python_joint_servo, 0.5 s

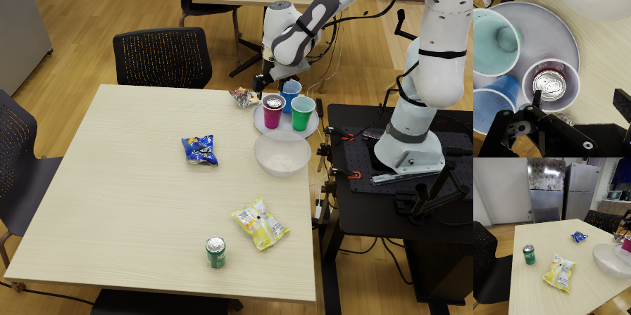R joints -1 9 -22 -144 8 154 24, 432 -191 176, 1 -1 -100, 82 57 1, 86. Camera 467 919 1077, 5 -66 -75, -100 -8 0
arm.servo_j([-0.010, 0.158, -0.393, -2.514, 0.133, 2.687, 0.417])
arm.gripper.move(0.086)

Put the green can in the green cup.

arm.servo_j([0.232, 0.140, -0.249, -2.517, 0.068, 2.658, 0.862])
arm.gripper.move(0.087)
